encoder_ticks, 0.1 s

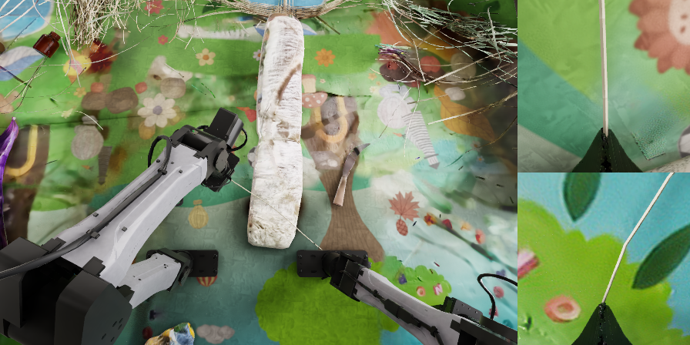R joints -114 98 57 -49 0 3, -114 -465 28, 0 1 -100, -88 47 0, 1. L joints -24 94 59 -55 0 -79, 246 99 56, -1 1 -100, 81 -58 -1, 1. Camera 145 1 635, 18 -1 -98, 0 -100 1
750,3168,2694,1495,2049,2085,1,1770,3117,2715,1421,2045,1144,1

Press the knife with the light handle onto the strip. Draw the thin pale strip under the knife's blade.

875,3169,2745,1450,2047,2136,0,1773,3081,2681,1425,2043,1051,0
